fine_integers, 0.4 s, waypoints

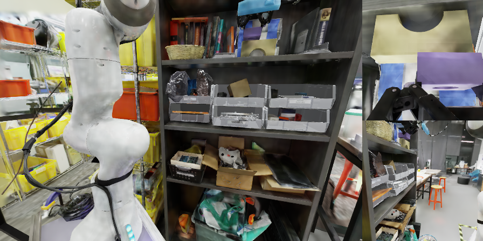R 678 -64 880, 70 32 -64, -41 91 0, 67. Camera -95 -414 672, 64 71 -28, 74 -67 -1
67754,-6361,88003,-4757,22277,2272,6668

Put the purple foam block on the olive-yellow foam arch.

68781,-7238,87640,-4519,22173,2196,5081
